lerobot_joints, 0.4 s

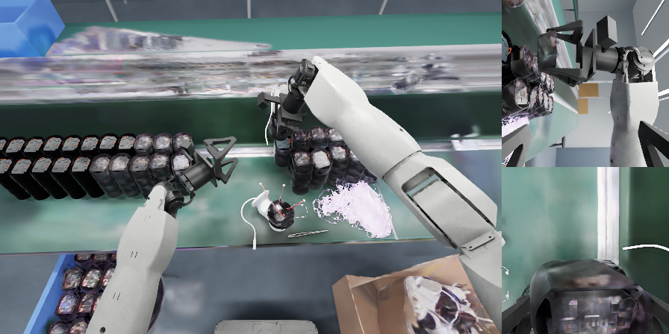R joints -50 -16 47 60 28 -27 81, 719 -27 218, 1 32 -95, 100 0 1, 86. L joints -7 19 -6 -106 111 38 -7, 559 114 292, 67 -74 0, -1 -2 100, 89. Torso joints -88. Base. Head 0 58. Camera 160 60 834, 54 1 -84, 0 -100 -1
{"right_j1.pos": -49.6, "right_j2.pos": -15.6, "right_j3.pos": 46.9, "right_j4.pos": 60.1, "right_j5.pos": 28.2, "right_j6.pos": -27.0, "right_j7.pos": 81.4, "right_grip.pos": 96, "left_j1.pos": -6.6, "left_j2.pos": 19.0, "left_j3.pos": -5.9, "left_j4.pos": -105.7, "left_j5.pos": 111.3, "left_j6.pos": 37.6, "left_j7.pos": -7.1, "left_grip.pos": 99, "t1.pos": -88.1, "forward.pos": 0.0, "left.pos": 0.0, "turn_left.pos": 0.0, "pan.pos": 0.0, "tilt.pos": 57.9}

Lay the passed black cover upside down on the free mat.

{"right_j1.pos": -38.2, "right_j2.pos": -19.5, "right_j3.pos": 35.0, "right_j4.pos": 71.3, "right_j5.pos": 12.9, "right_j6.pos": -21.4, "right_j7.pos": 77.2, "right_grip.pos": 76, "left_j1.pos": -6.1, "left_j2.pos": 21.6, "left_j3.pos": -8.5, "left_j4.pos": -105.7, "left_j5.pos": 113.3, "left_j6.pos": 34.7, "left_j7.pos": -6.2, "left_grip.pos": 99, "t1.pos": -88.1, "forward.pos": 0.0, "left.pos": 0.0, "turn_left.pos": 0.0, "pan.pos": 0.0, "tilt.pos": 57.9}
